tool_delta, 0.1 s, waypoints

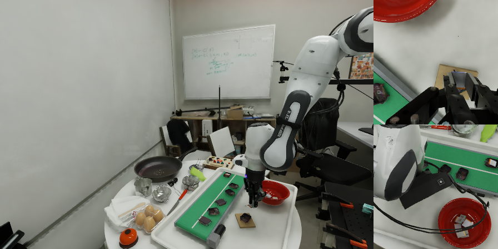R 259 522 682, -2 100 -2, 22 -2 -98, 21. Camera 604, -1 24 97, 100 4 0

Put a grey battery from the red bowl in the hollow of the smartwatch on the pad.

R475502524499498446479
